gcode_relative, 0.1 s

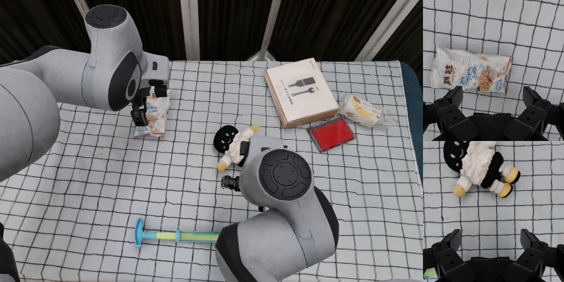R 416 -94 134, 18 1 -98, -1 -100 -2, 82. L 610 202 125, 0 0 -100, -99 -14 0, 85. Camera 246 -9 823, 38 3 -93, 9 -100 1

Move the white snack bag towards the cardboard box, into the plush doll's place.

T1 G91 G1 X6.0 Y-2.8 Z0.3 A0.2 B-0.5 C4.0 S84.9
T2 G91 G1 X2.6 Y0.6 Z-3.0 A0.0 B0.0 C0.0 S85.0
